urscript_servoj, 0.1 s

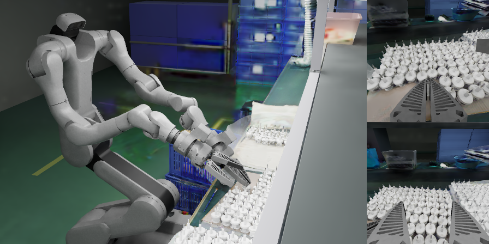R joints -67 1 -1 -102 1 -55 -1, 514 -215 142, 90 1 -44, 1 -100 -1, 119. L joints 42 -6 36 -55 -35 41 24, 522 -65 41, 75 -19 -63, -24 -97 0, 8. Base. Camera 818 -1480 808, -34 87 -34, 93 37 0
servoj([-1.1756, 0.0132, -0.0136, -1.7778, 0.0093, -0.9589, -0.0131]) # right
rq_move(2) # right
servoj([0.7329, -0.0966, 0.6219, -0.9640, -0.6022, 0.7096, 0.4204]) # left
rq_move(239) # left
set_base([0.000, 0.000, 0.0000])

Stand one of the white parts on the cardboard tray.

servoj([0.7329, -0.0976, 0.6221, -0.9638, -0.6002, 0.7080, 0.4192]) # left
rq_move(243) # left
